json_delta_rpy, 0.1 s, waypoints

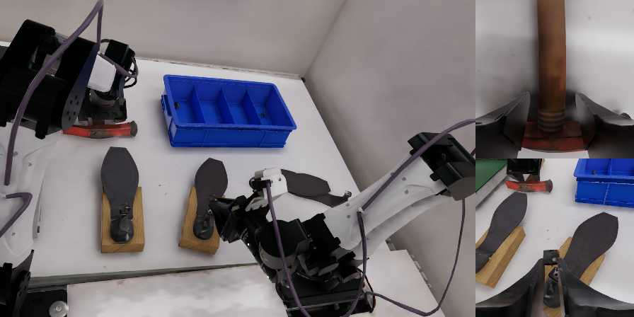R 129 -62 136, 94 31 -10, 31 -95 -7, 15. L 465 141 20, 60 6 -80, 10 -100 0, 52. Camera -267 192 715, 61 -39 -69, -25 -92 30

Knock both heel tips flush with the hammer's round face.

{"right": {"position": {"x": 0.5, "y": -1.2, "z": -3.0}, "rotation": {"roll": -1.0, "pitch": -0.4, "yaw": -0.1}, "grip": 0.00}, "left": {"position": {"x": 0.4, "y": -0.1, "z": 0.2}, "rotation": {"roll": 0.3, "pitch": 0.4, "yaw": 0.5}, "grip": 0.60}}
